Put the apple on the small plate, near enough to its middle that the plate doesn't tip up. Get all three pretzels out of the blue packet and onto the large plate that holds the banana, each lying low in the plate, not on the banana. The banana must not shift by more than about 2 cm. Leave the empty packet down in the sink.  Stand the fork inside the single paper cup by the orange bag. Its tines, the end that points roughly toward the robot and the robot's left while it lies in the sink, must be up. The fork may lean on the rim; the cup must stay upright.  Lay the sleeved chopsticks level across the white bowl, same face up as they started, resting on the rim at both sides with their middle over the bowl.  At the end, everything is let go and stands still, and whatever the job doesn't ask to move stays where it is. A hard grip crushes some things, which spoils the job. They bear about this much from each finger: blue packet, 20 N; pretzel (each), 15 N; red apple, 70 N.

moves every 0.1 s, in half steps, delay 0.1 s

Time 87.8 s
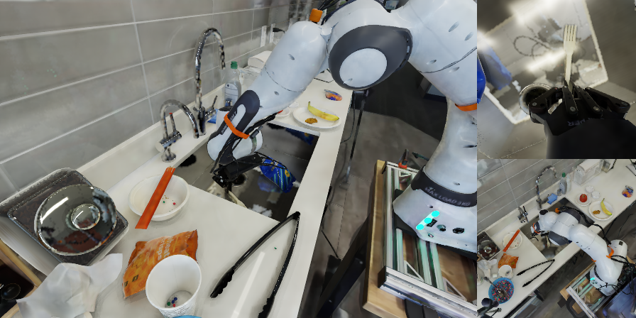C537 R500670416503600494418499442011e559519369

R500494498
R497494496
R497496496
R497498496
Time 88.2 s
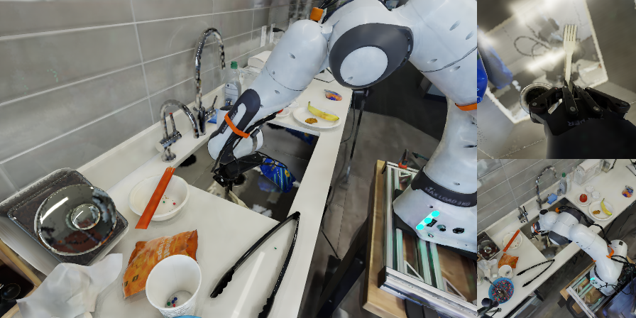C537 R500669417503600494419499442011e559518369

hold
hold
hold
R500502500498500500533
R500500500498500500533
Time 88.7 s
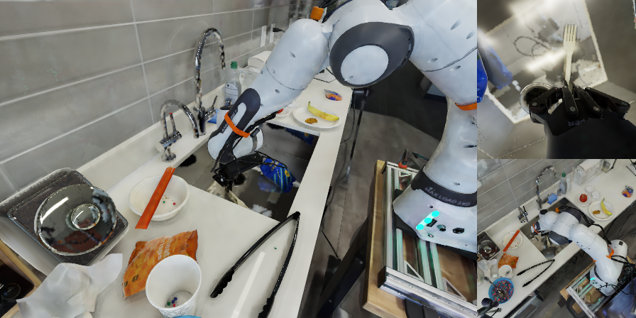C537 R500669416503600494419499442011e559518369

R500500500498500500532
R500500500498500500523
R500500500500500498514
R500500498500500498505
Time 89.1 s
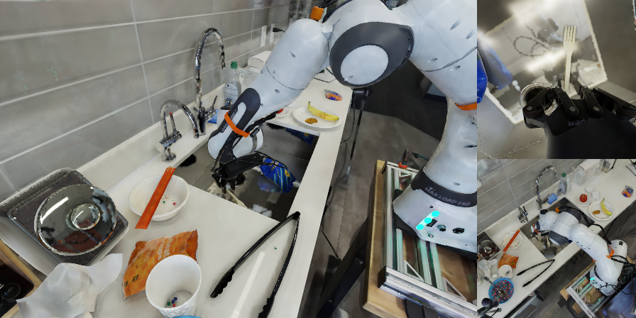C537 R500669416502600493419498442041e559518369

hold
hold
hold
hold
hold
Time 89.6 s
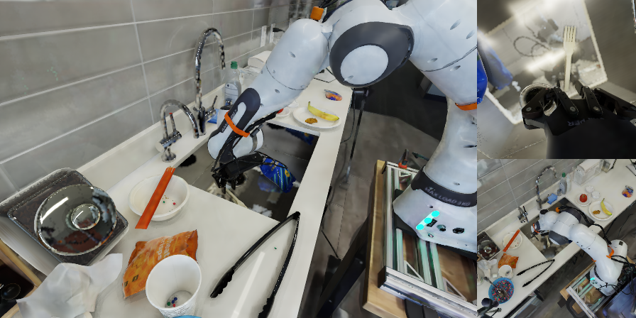C537 R500669416503600493418498442044e559518369

hold
hold
R503482495
R510464486502500502500
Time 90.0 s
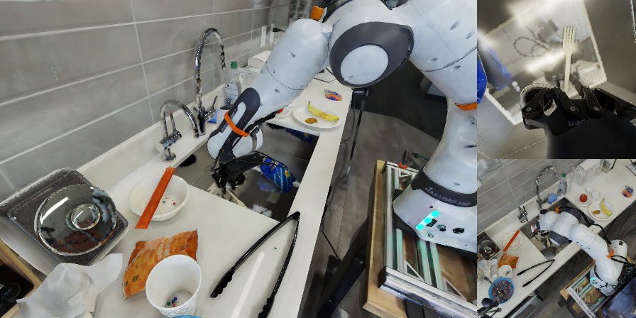C537 R500669416503600493419498442044e559518369

R528462465511500504500
R549464445518502509500
R552474446520502509500
R559484441520502511500
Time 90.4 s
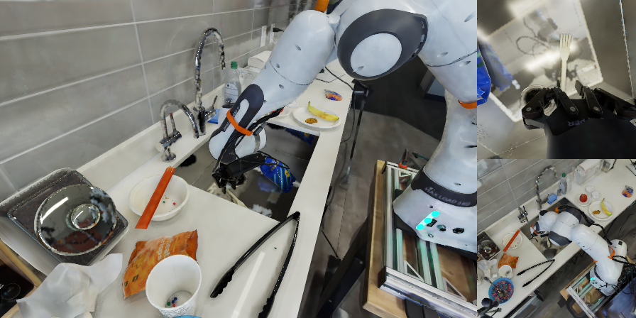C537 R501665412501600496419498442044e560513365

R556486450520502511500
R552488459518502511500
R545486468516500509500
R535486482514500508500
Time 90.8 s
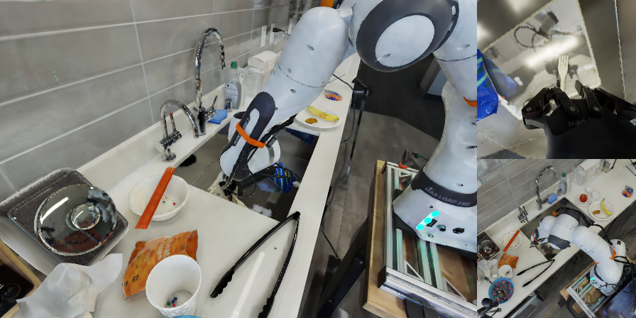C537 R507665403497600504418499442044e561508359

R529486489512498508500
R525486492512498508500
R523486492511498506500
R523488490509500507500
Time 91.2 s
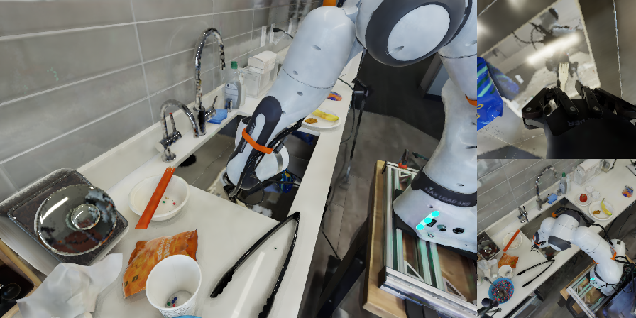C537 R510664399494600508418500442044e562507357

R523488490509500507500
R523488490509500507500
R521488494509498507500
R516488501509498505500
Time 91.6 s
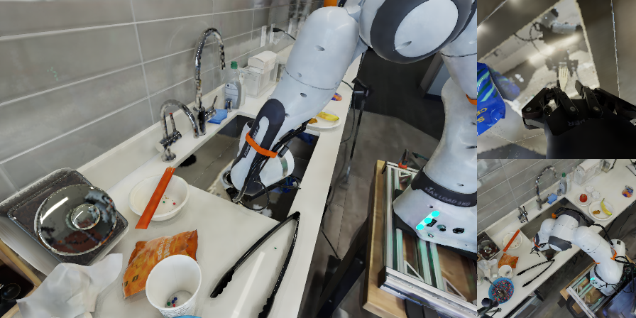C537 R512664397492599510418499443044e562506356

R513488506507498503500
R510488508507500503500
R510488508507500503500
R510490510507500503500
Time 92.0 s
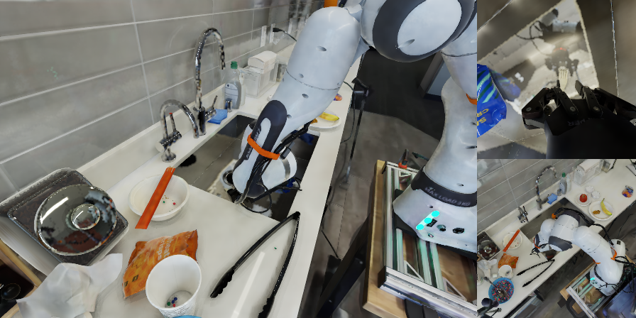C537 R513664396492599511418500443044e563505356

R509492507
R506494501
R502496500
hold
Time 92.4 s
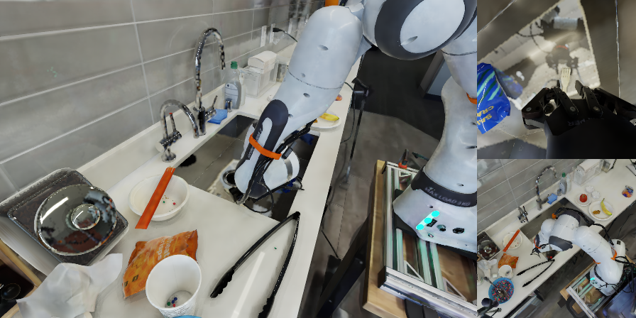C537 R514663397491599514418500443044e563505356

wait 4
R498508500
R496514503
R494516503500498500500
R493522505
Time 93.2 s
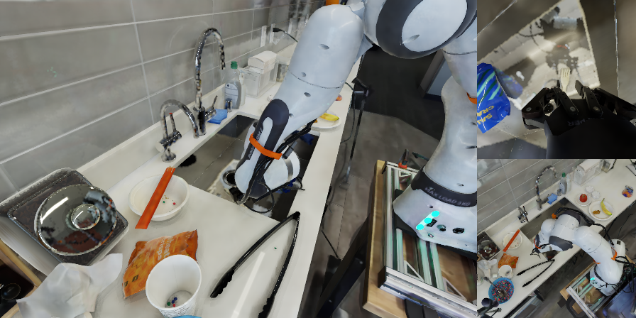C537 R514662397490599514418500442044e563504356

R492526510
R490530512
R488534514
R484538515500498500500
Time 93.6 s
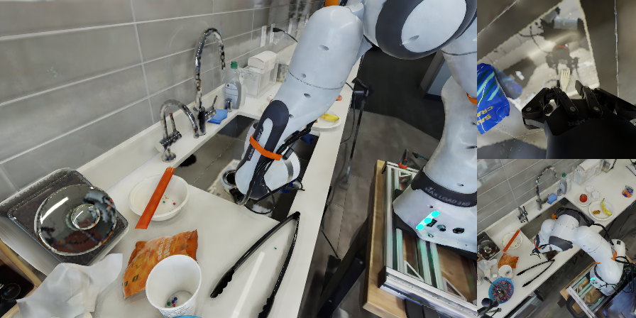C537 R514663396491599514419500442044e563505356

R484538515
R484538515
R484540513
R484536513
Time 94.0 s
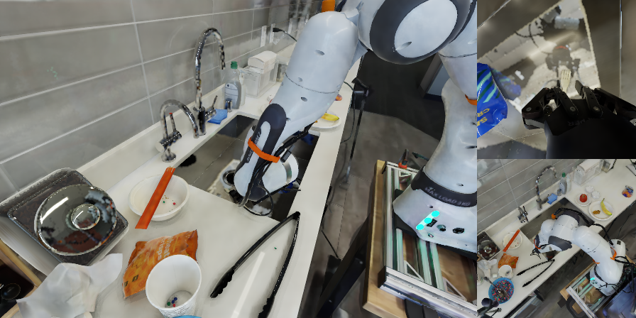C537 R514665397491599513419501441044e562507356

R486536513
R486534513
R488534512
R488532512
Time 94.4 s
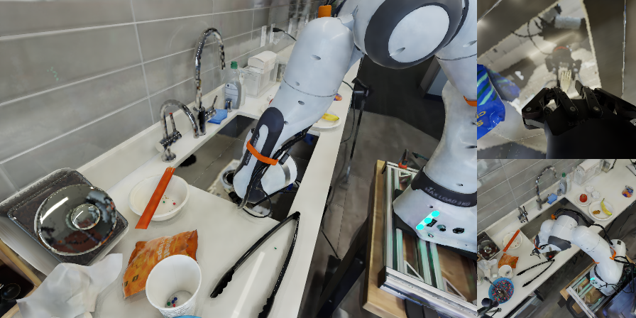C537 R513668397491599513419501441044e561509357

R488532510
R488532510
R488532510
R488532512
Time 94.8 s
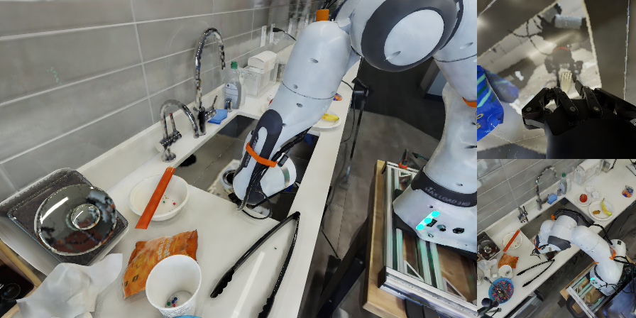C537 R513669397491599513419501441044e561510358

R488532512
R488532512
R488534512
R490536510
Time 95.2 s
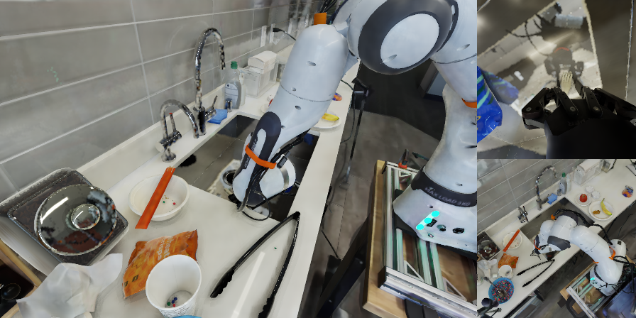C537 R513670397491599513419501441044e560511358

R490536510
R490540510
R500500500
hold
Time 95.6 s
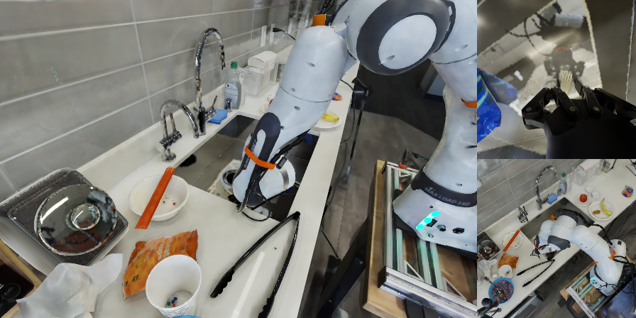C537 R513671397490599514419500441044e560512359

hold
hold
R500500500500500500469
R500500500500500500469
R502502500500500500472
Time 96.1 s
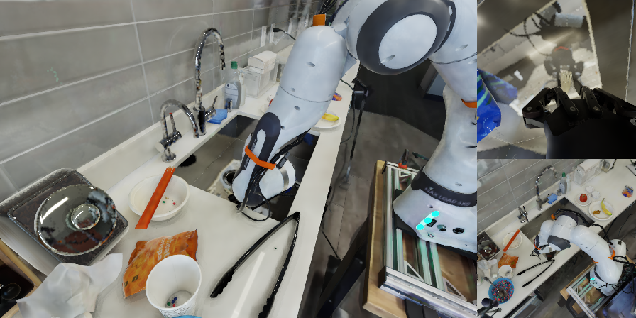C537 R513670397490599514419500441036e560512359

R504504501500500500482
R502504502500500500488
R502504502500500498488
R500504502500500498488
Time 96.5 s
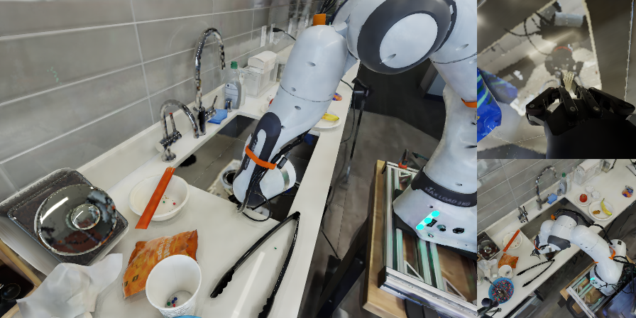C537 R513670397490599514420500441024e560511359

R500504502
R500504502
R500504502
R500504502
R500504500
R500504500
R500502500
R500500500
hold
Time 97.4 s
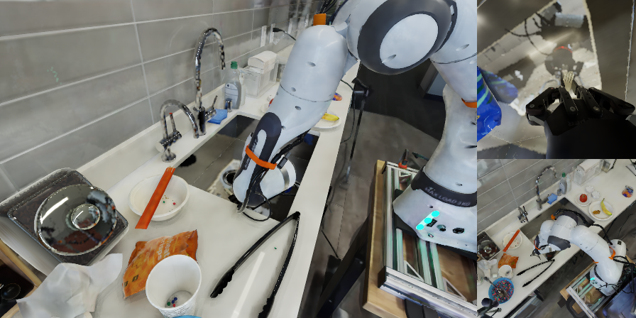C537 R513670397491599514420501440024e560511358

hold
hold
hold
hold
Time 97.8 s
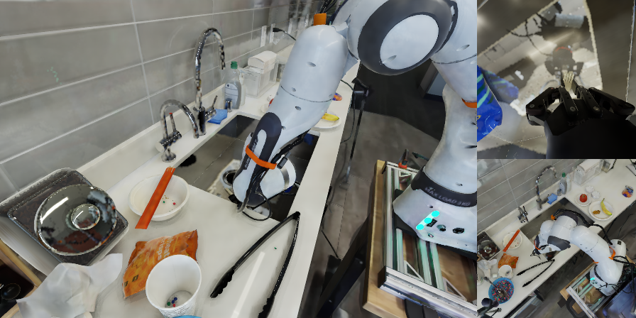C537 R513670397491599514420501441024e560511358

hold
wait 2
R498476498
R498450498
R498410498
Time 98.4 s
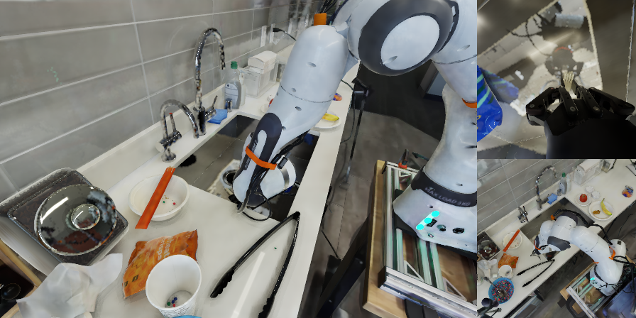C537 R513670397491599514419501441024e560510357

R501376496
R506346487496502501490
R510330478492504499490
R512324465487508496490
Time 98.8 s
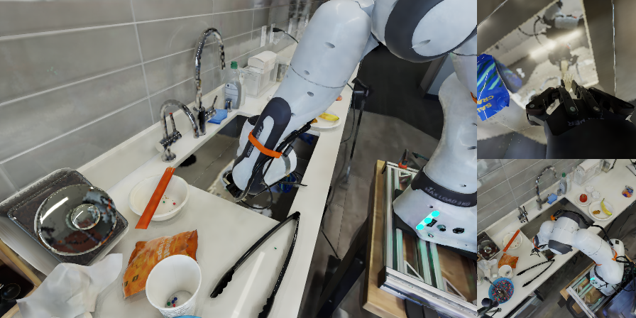C537 R510656399491598515420502441024e565501350

R513326455483510495490
R511332445479514494490
R508340440476518492490
R505344438474520490490
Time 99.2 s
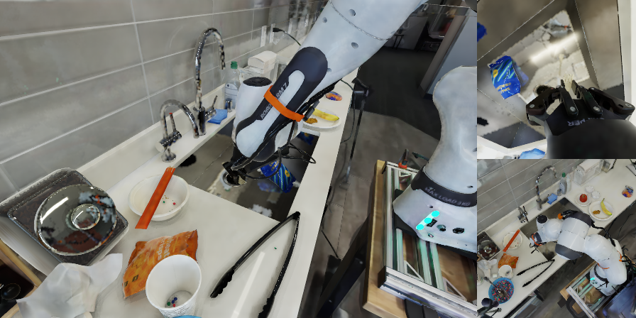C537 R509631394496599509417501445024e578485343

R501346437474520490490
R495350434472520493490
R486350431472518493490
R476354421468518493490
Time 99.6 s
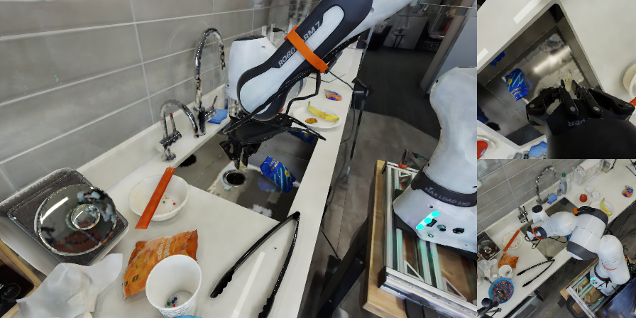C537 R509610385503600498411502454024e591474344

R470358412464520492490
R462372399462520492490
R456384390460518491490
R454410390460516493490
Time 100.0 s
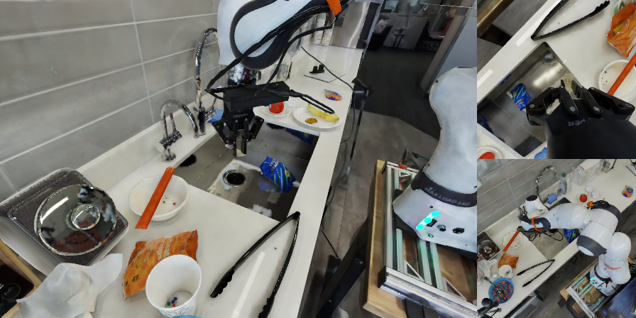C537 R506591373508598481407500463024e599468349

R451432393463514496490
R452448401465514496490
R460468434475510498490
R459474438475510498490
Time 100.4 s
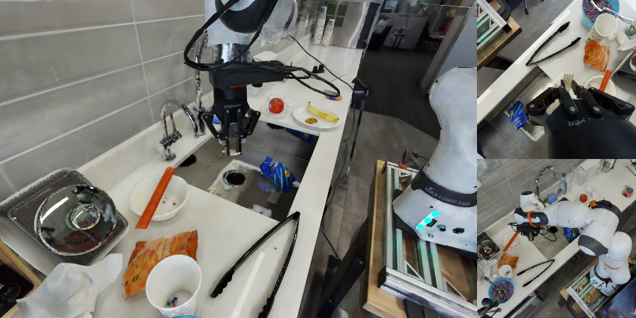C537 R502580357510592463405498470024e600468349

R453476431471510499490
R449474419467512498490
R446472412467512498490
R444472410467512496490
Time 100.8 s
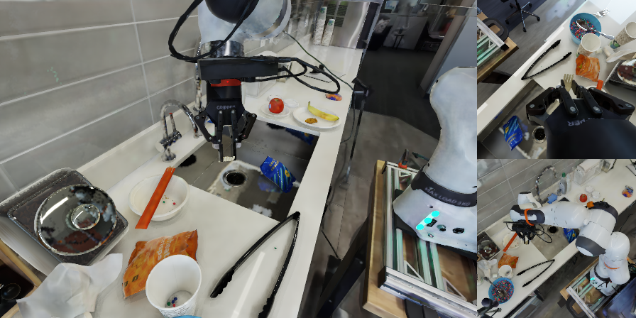C537 R498577346510586450403497476024e597469348

R444472410467512496490
R442470413467512496490e462524503
R442470413467514496490e462524503
R443470415465514496490
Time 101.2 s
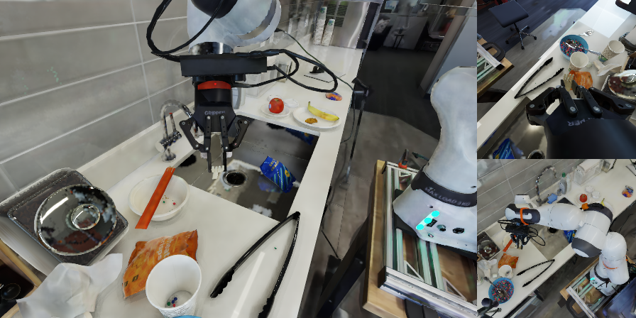C537 R494573332510577437402497481024e594472347

R443468415465514498490
R442468413465514498490
R442468413465514496490
R453476439475510498490
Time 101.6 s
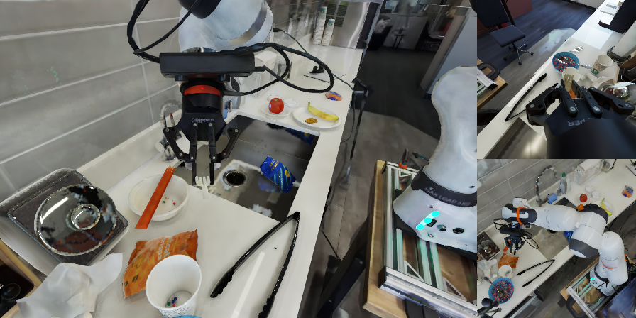C537 R489569318508565425401498488024e590474346

R453478439475510498490
R452476431473512499490
R449472419471512497490
R455478439477510498490
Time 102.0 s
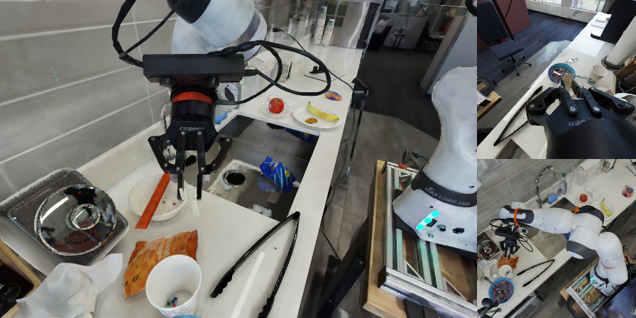C537 R485567307506556417400499493024e588476345

R461486440484508499490
R463490441486506500490
R467492439488506502490
R468494443490506502490
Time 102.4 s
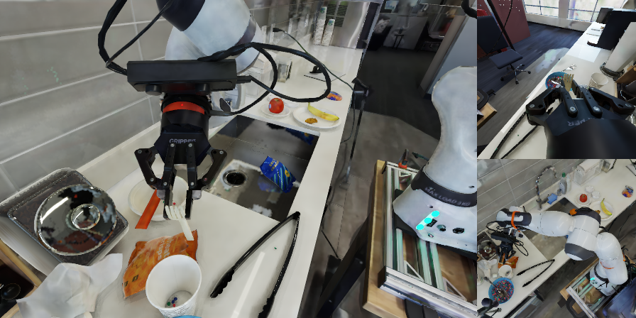C537 R483565296506548413400501494024e586478343

R468496459492508503490
R468500465496508503490
R467502471499508504490
R465502474499510504490
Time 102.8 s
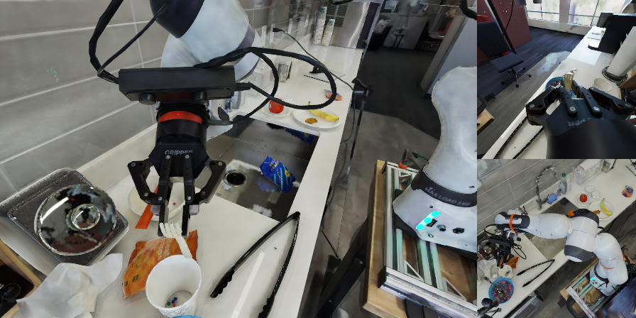C537 R484565291507546411400502493024e586478341

R465502474499510504490
R465502476499510504490
R467504475499508504490
R467504475499508504490
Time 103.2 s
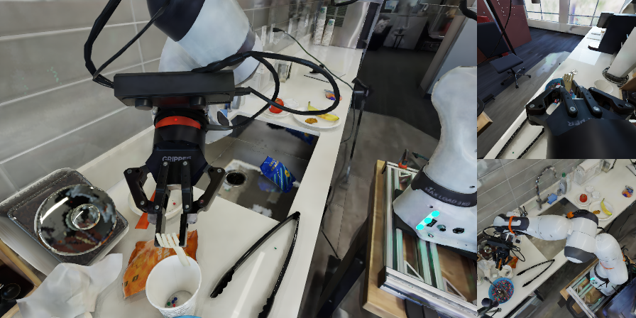C537 R484565287506546411400502494024e586479340

R466504480499508504490
R465502486501510504490
R466500490501510506490e493504505
R466498494501510506490
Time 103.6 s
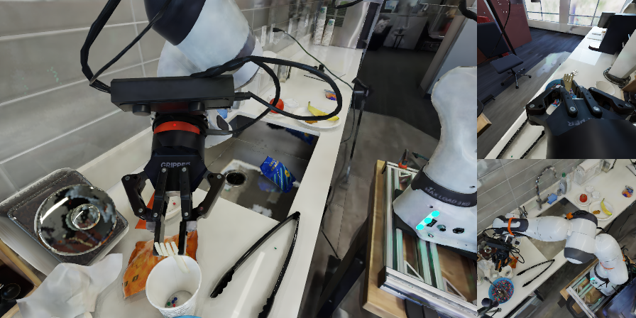C537 R484566286507546411400502494024e585479340

R469496495499508504490
R469494499499508504490
R474494502499506504490
R482496501
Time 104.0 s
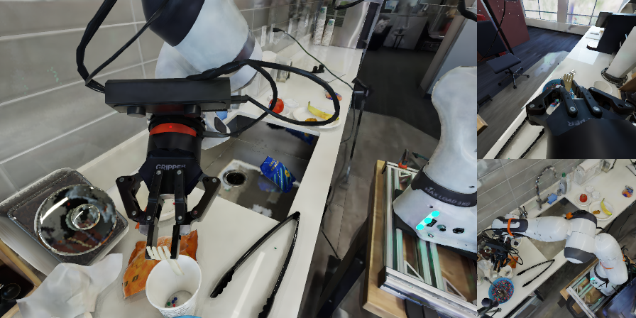C537 R481566285504546412400501496024e585479340

R490498500
R495502497
hold
hold
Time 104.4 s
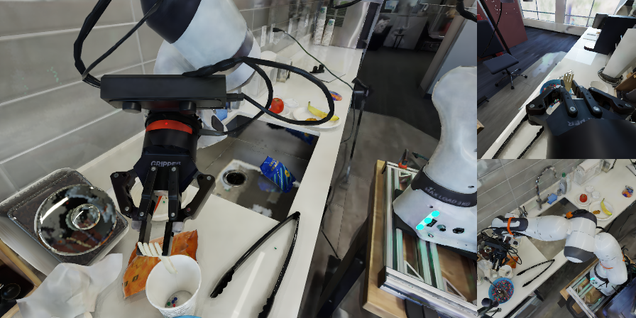C537 R479565285502546411400499497024e585479341

hold
hold
hold
hold
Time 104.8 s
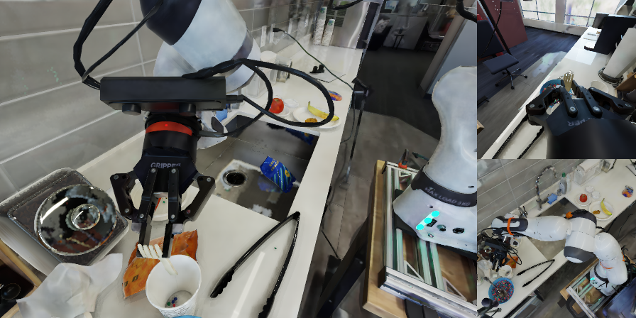C537 R479566285502546411400500497024e584480341

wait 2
R501520504
R501540506
R502568510
R502590512498500500490
R502576510
R504576510
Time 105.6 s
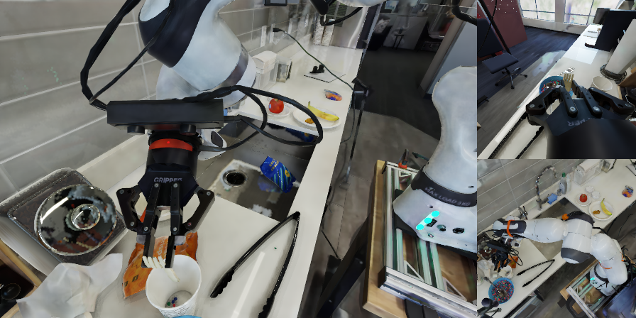C537 R479577286502546411400501498024e581483339

R503568508
R501558508
R501554506
R499546504
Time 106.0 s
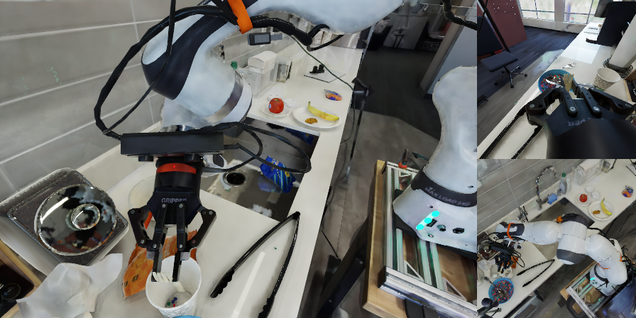C537 R480586287502546411400502498024e577487339

R498538502
R498528500
R498522500
R498520500
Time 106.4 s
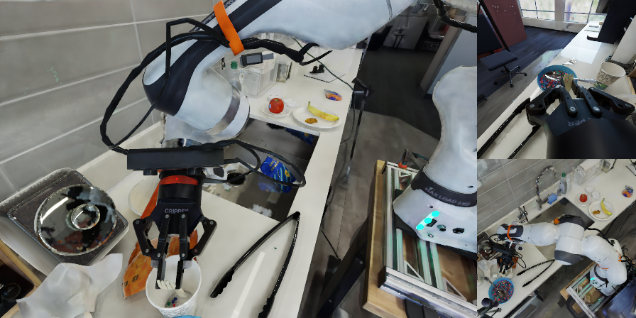C537 R480592287502545411400502498024e575490338

R498518500
R498520500
R498520500
R498516500
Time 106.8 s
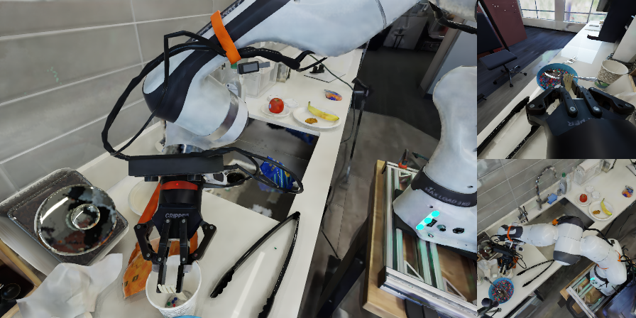C537 R480595287502545411400502498024e574491338

R498510500
R498506500
R498502500
R500500502
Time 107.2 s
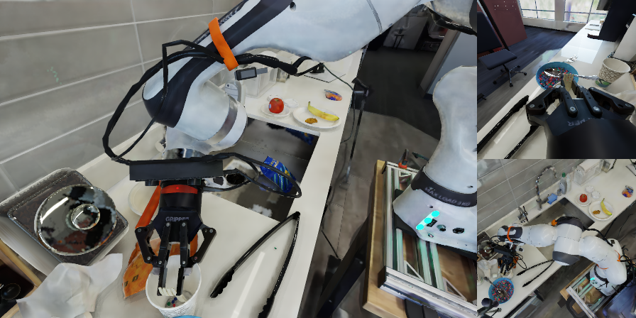C537 R480597287503545411400502498024e573493338

hold
R500500502498498502515
R500500502500500502515
R500500500500500502515
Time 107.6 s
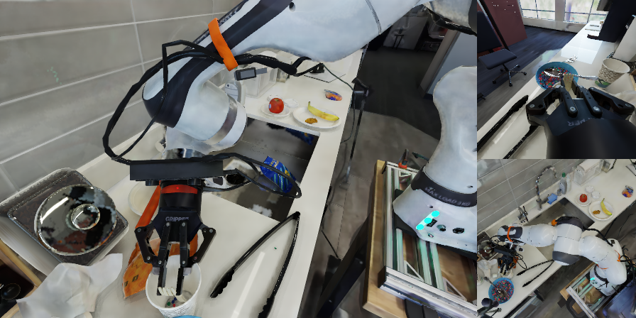C537 R480597288502545411400501498028e573493338

R502500500500500500507
hold
hold
hold
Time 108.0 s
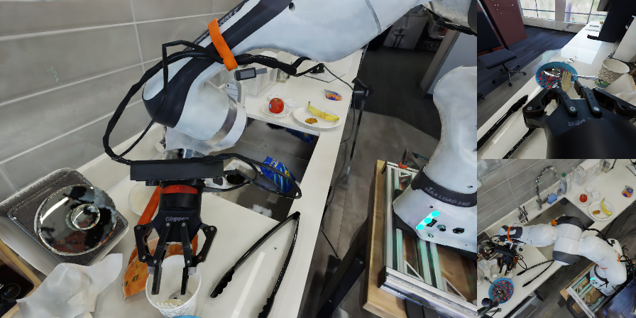C537 R479597288502545411400500498039e573493338

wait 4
R502484514
R501470528
R500446547
R503426562
R510410571500496498540
R515404575499496496540
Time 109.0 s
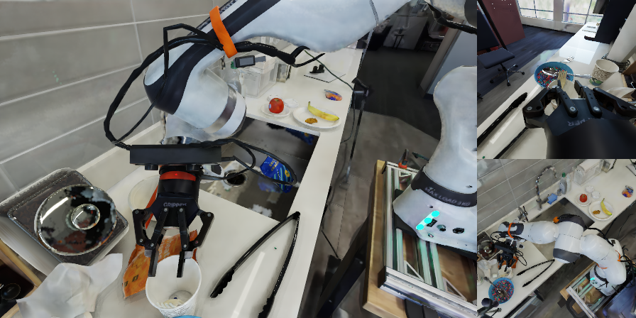C537 R477592294500545411400499499041e574491340

R520414568499496494540
R524426557499496494536
R526452534501496494527
R527472516501496494518
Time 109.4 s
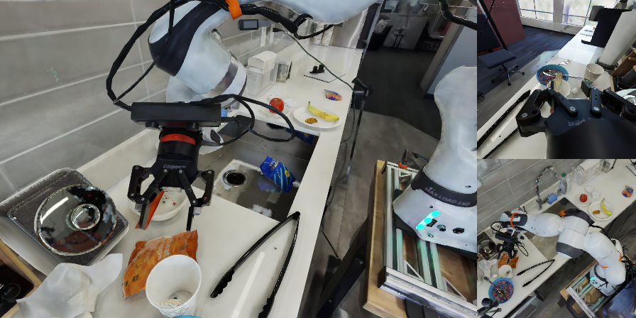C537 R476580304499545411400497499074e576486345

R527486503501496492509
R528490499501496492500
R526492499501496492500
R526490499501496492500
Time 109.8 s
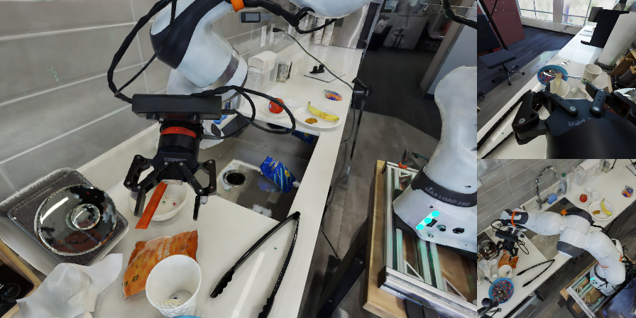C537 R476579305500545411400498499088e577485346

R520490501501496494500
R514490502
R508494501
R504498499
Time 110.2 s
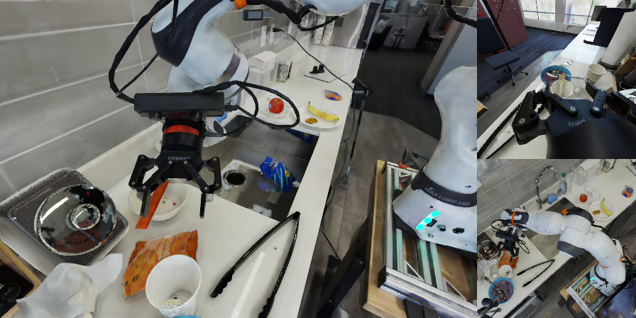C537 R479578305503545411400501497088e578485346

hold
hold
hold
hold
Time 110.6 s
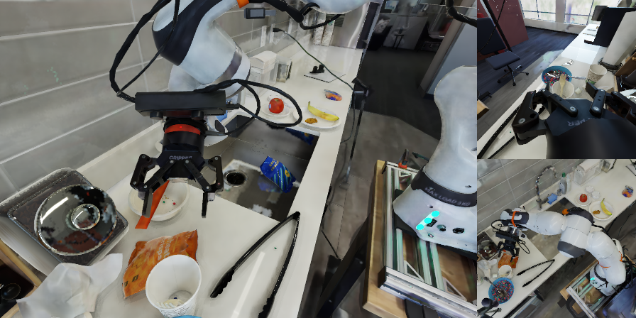C537 R480578305503545411400501497088e578484345

hold
hold
hold
hold
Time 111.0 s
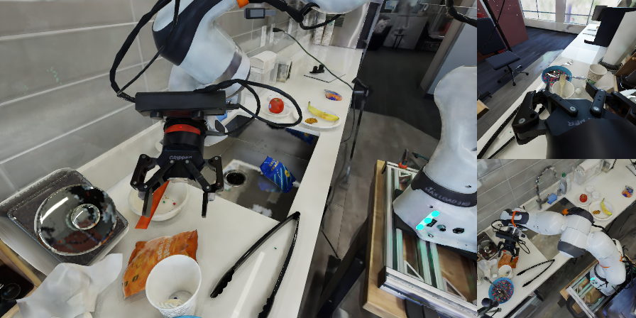C537 R480578305503545411400501497088e578484345

hold
hold
hold
hold
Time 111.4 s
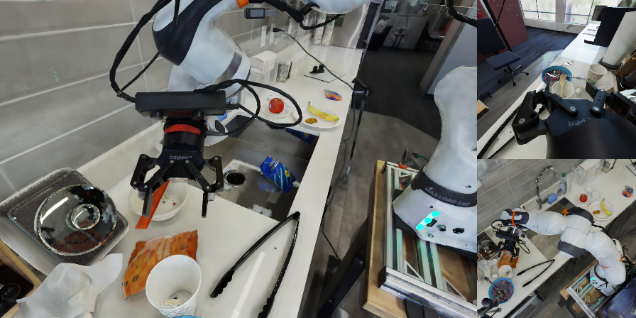C537 R480578305503545411400501497088e578484345

hold
hold
hold
hold
